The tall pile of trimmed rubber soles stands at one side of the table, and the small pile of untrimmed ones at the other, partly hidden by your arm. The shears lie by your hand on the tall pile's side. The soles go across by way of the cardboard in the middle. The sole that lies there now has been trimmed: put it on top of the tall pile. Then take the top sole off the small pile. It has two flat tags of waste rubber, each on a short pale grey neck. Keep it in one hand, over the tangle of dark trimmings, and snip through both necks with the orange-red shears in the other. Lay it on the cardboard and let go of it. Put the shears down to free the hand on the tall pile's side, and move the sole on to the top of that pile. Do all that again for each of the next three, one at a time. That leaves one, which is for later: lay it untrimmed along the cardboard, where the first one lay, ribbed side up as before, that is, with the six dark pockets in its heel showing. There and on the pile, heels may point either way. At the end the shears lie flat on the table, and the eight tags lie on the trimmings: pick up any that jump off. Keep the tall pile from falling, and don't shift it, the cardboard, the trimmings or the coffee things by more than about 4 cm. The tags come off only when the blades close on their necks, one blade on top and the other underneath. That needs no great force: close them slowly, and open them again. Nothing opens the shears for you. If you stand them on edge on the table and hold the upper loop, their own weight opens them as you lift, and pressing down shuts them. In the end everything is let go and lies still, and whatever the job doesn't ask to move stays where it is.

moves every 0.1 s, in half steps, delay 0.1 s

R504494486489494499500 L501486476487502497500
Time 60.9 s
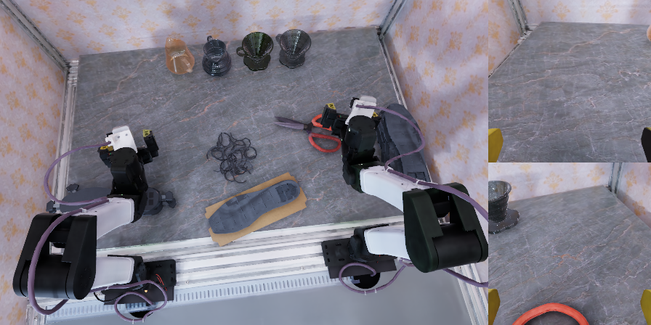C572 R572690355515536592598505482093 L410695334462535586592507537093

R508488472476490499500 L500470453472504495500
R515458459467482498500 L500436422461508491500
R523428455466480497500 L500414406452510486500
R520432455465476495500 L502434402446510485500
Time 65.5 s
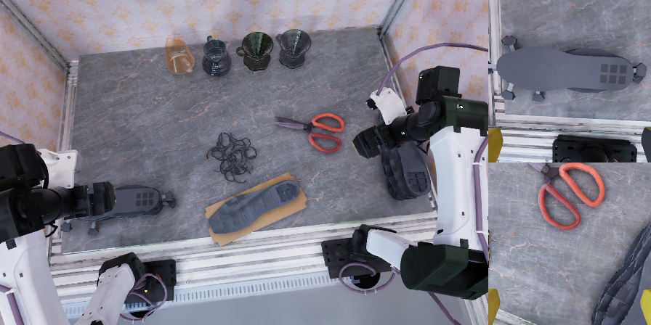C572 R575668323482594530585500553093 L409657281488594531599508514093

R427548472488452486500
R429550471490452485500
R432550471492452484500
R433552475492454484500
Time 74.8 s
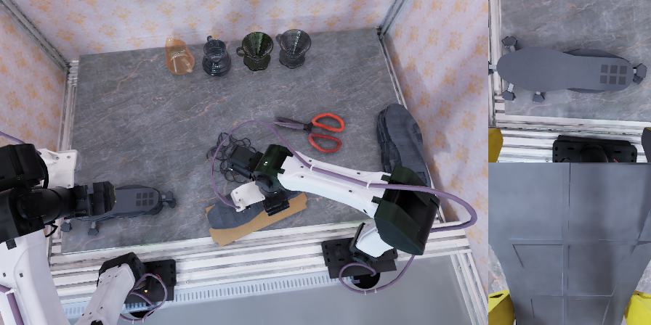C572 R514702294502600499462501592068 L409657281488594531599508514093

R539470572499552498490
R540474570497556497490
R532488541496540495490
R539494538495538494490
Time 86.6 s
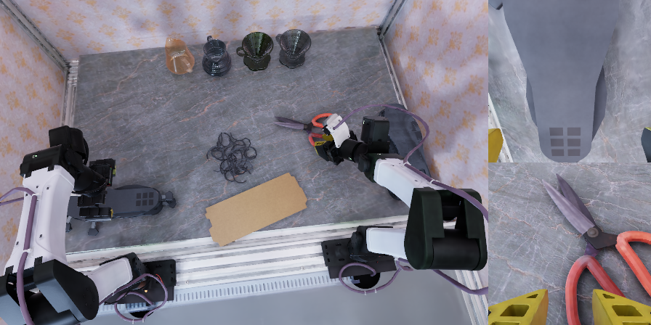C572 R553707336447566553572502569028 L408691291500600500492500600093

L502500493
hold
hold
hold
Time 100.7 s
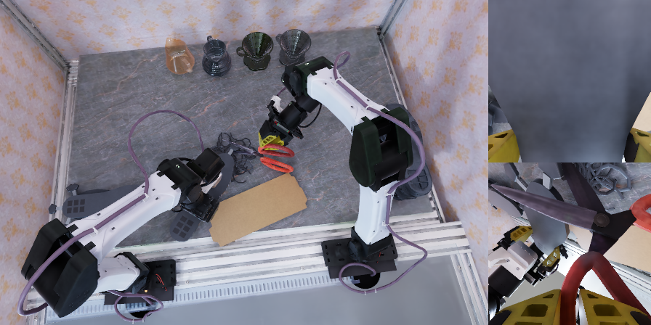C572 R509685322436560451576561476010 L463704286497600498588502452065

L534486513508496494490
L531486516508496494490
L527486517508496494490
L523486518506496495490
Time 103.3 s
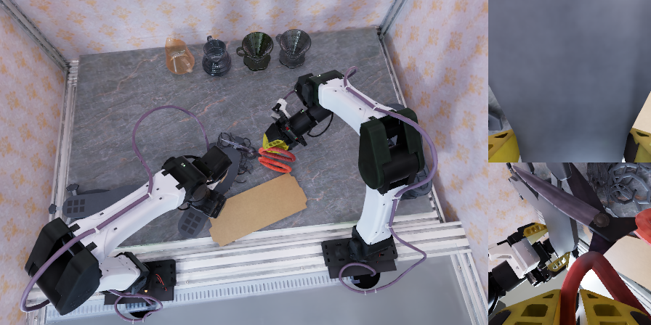C572 R511687321422545457557579479010 L468702288500600502589501454065

R507508496509498521490 L487498500
R506508498508498519490 L489498499
R504508499508498516490 L489498499
R504510499507498515490 L489498496
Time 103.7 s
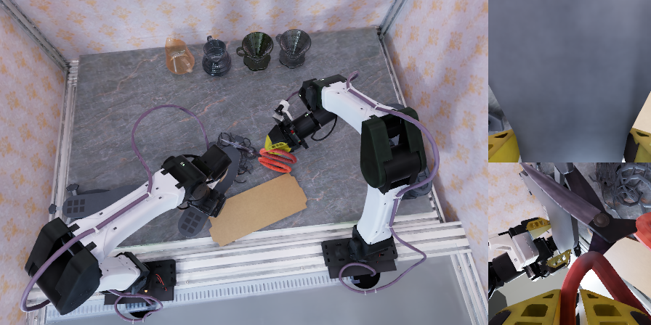C572 R512688320418540458550585483010 L468701289500600502589501454065

R503510500506498513490 L491500495
R503510500503500513490 L492500494
R501510502503500513490 L493500495
R501512502503500513490 L495500494
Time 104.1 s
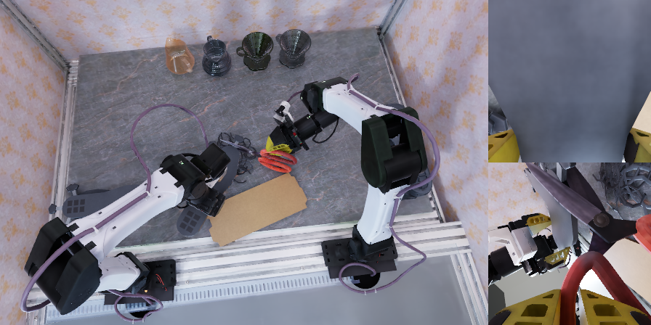C572 R512688320417537459546588485010 L468701289500600502588501453065

R501512502503500513490 L494502492
R501514502503500516490 L494502492
R501516502503498516490 L494502492
R500516503503498516490 L494502492
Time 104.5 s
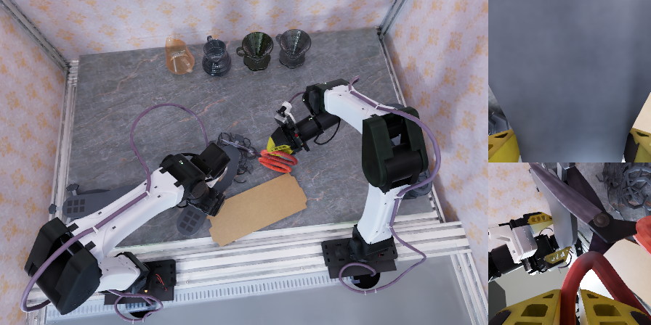C572 R513688320415534459543589486010 L467701290500600502588501453065

R500518503504498515490 L496502493
R500518503503498513490 L496502493
R500518503503498513490 L496502493
R498518504502498512490 L496502493
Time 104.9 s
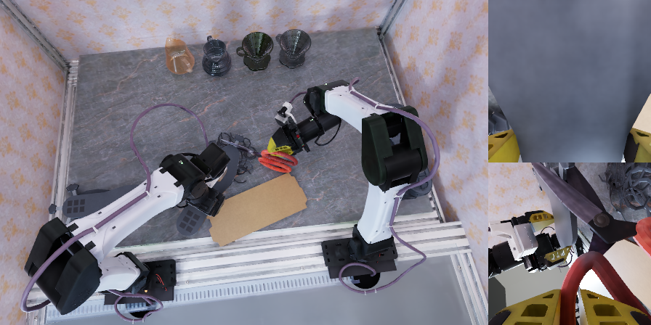C572 R513688319415532459540591488010 L467701290500600502588501453065

R497518503502498509490 L498502494
R498518504501500507490 L499502496
R500518503497500505490 L504502502
R500516503 L507502505
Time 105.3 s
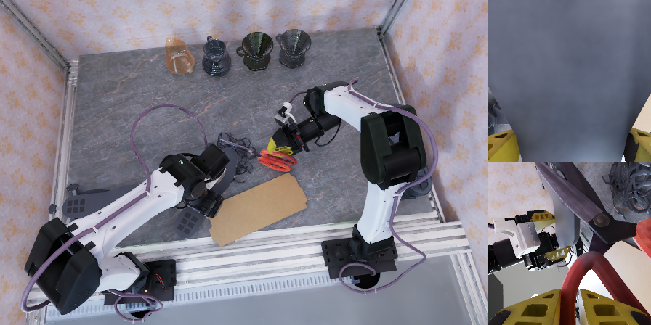C572 R513689320414530460537592491010 L466701288498600500588502453065

R500512500 L508502506
R503508497 L508500506
R503506497498500494490 L506500508
R503506497496500495490 L506500508
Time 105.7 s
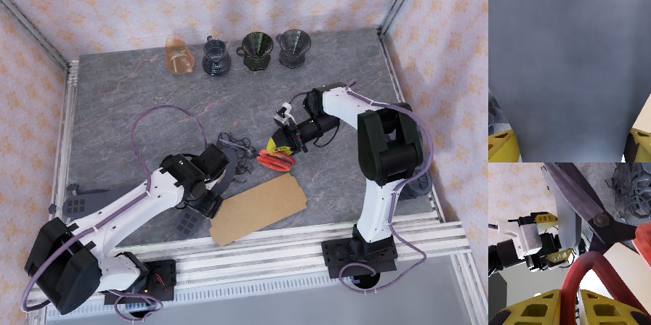C572 R513690320413527460534594490010 L466701288497600500588502453065

R503506497496500495490 L506500508
R503506497498500494490 L506500508
R503506497 L505498506
R503506497 L504498505
R502504496
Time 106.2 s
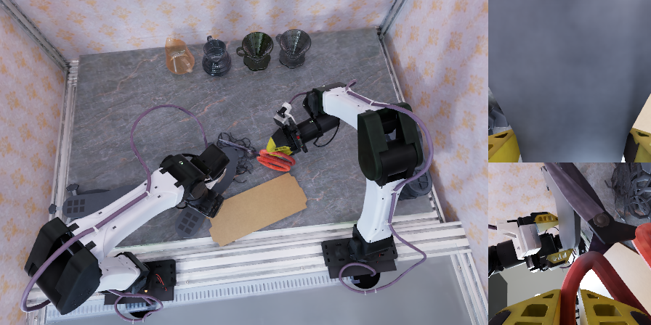C572 R513690320412527460534593489010 L466701289498600501588502453065

R503504495
R502502496
R503500497
hold
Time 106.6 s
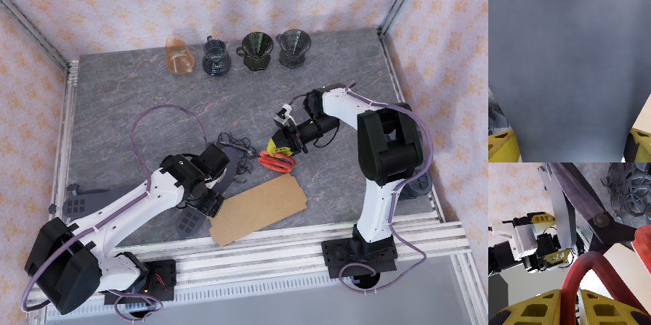C572 R513691320413528460536593488010 L467701289499600501588502453065

R500496500
R500494500
R500494500
R500494500
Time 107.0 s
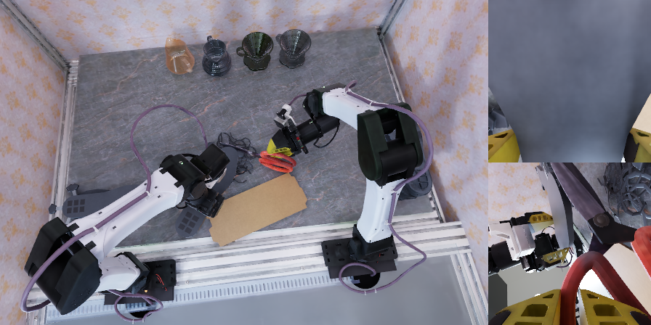C572 R513691320413529459537592488010 L467701289499600501588502453065

R503494497498496491490 L490498488
R506496492495494478490 L480496473498500501490
R508486494492494468490 L468494462500504500490
R505474496489496462490 L461492460500508500490
R497460500488498461490 L457496476498522501490
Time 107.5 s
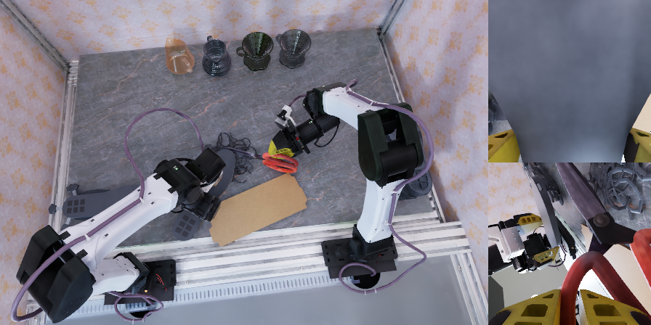C572 R515693319417537457546588487010 L464701286500600502588501453065

R492454499486500462490 L454500494497536503490
R486456496482500463490 L448504509494550505490
R485458494482502463490 L446506514494560505490
R485460494481502461490 L449504517494566505490
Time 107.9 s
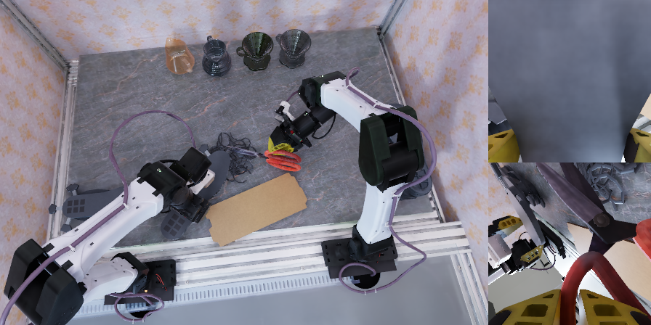C572 R514690321427551455563576484010 L458700287500600504582502444065

R484462493481504461490 L450504515494570505490
R482464494479504463490 L454504520494572505490
R481470495479504465490 L457504523494574505490
R476476499478504471490 L460506530494574505490
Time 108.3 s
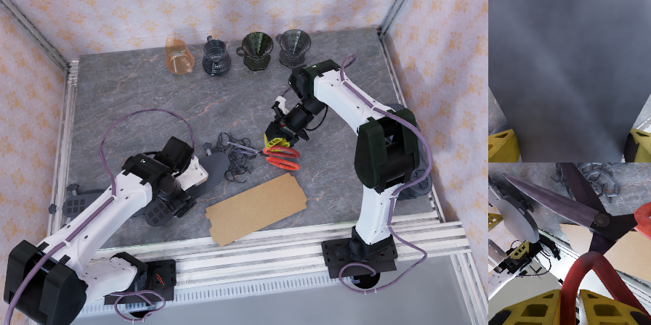C572 R512686322437562453576563481010 L450700292500600504564503424065

R474486501480506475490 L464506541494574502490
R477496498482504484490 L468504553496574501490
R483496496485504492490 L470502561497574500490
R486496496489502499490 L474504563497574500490
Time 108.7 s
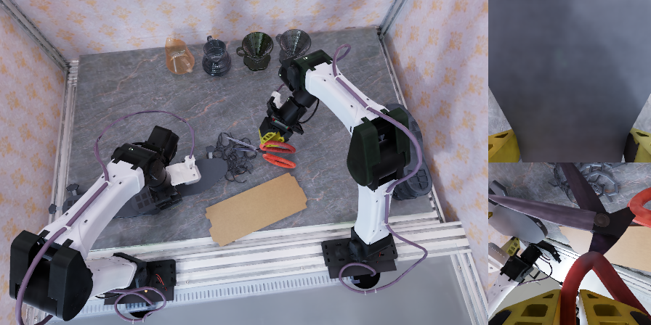C572 R509684323443567453581554478010 L443701298498600502539503408065

R488496495490502503490 L474506566497574500490
R488498495492502506490 L481508568497568500490
R489500493493500511490 L487508568496564498490
R489500493495500512490 L505506571496550498490
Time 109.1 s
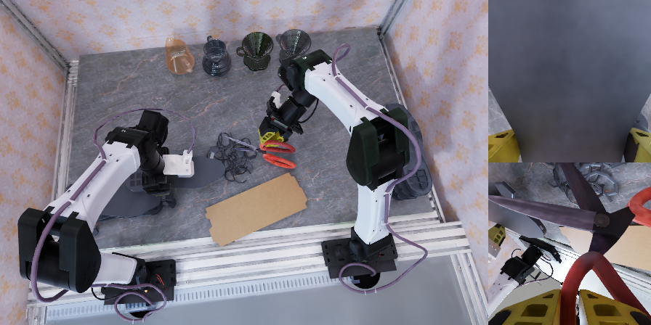C572 R509684323443567452581553477010 L438702308498600501511502401065

R489502493496500517490 L519506573496538498490
R489500496500500518490 L532504567496524498490
R492498496501500520490 L540504555494516499490
R492494496501498517490 L532506528493512501490
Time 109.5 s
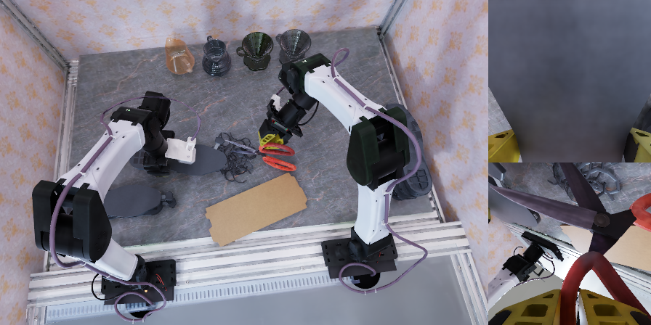C572 R509686322440564451580555476010 L440702321499600504497504400065

R495490497502498514490 L539506504490510501490
R495488497503498513490 L540508485488508502490
R495488497503498513490 L534508485488506502490
R495488497505498512490 L533508483487504500490
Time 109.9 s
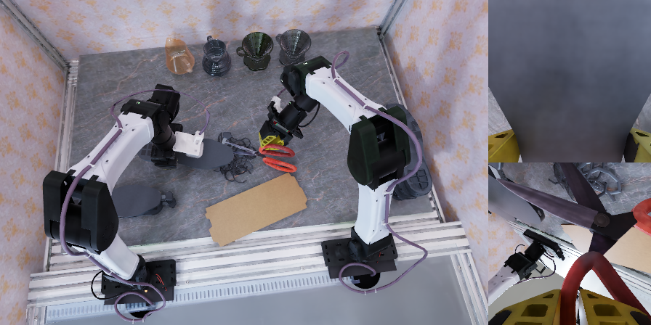C572 R509687322439562451578557475010 L445701325499600506493506400065

R493488498503498510490 L529508481487502500490
R493488498502498509490 L531508482489500499490
R493488498502498509490 L531508482489502499490
R493488498502498509490 L527506483489502499490
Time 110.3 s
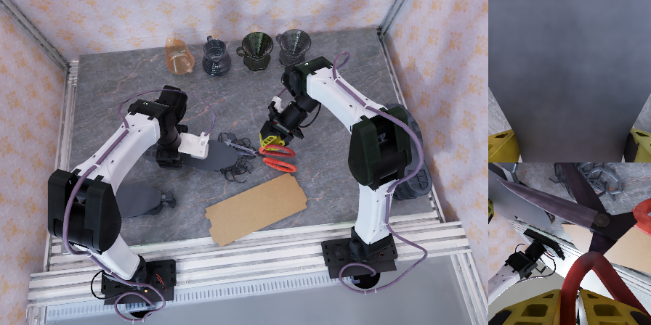C572 R509686322438562451578558476010 L448702324498600505493505400065

R493488498502498509490 L527506483489502499490
R493488498502500509490 L530506483490502498490
R493490498501500507490 L531506482490502498490
R494490499 L527506483490502498490
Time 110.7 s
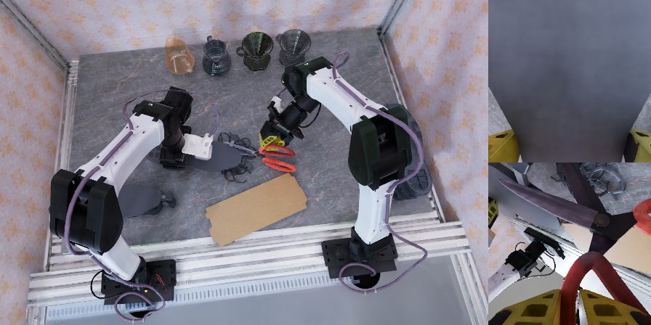C572 R509686322438561451577560477010 L450702324498600505493505400065

R494492502 L520506486490502498490
R496492501 L514506488490502498490
R497494503 L513506487490502498490
R498494501 L514506488490502498490
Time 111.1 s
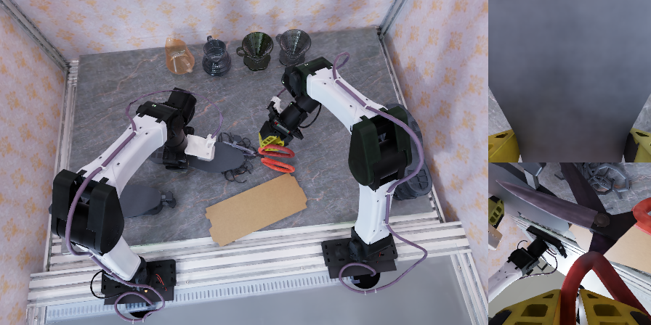C572 R509686321437560451576561476010 L452702323498600505492505400065

R498496501 L514506488490502498490
R498496501 L511506488489502499490
L507506486490502498490
L504504489492500499490
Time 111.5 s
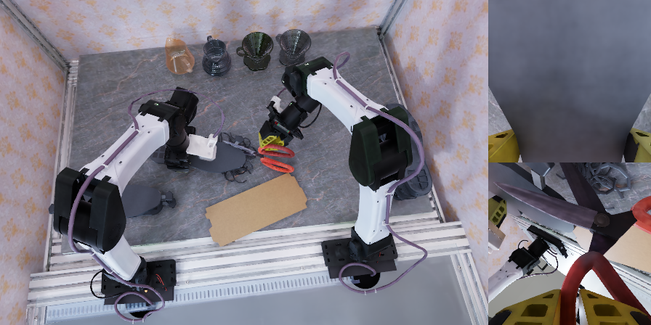C572 R509685321436559451575561476010 L453702323499600504492503400065

L501502492
hold
hold
hold
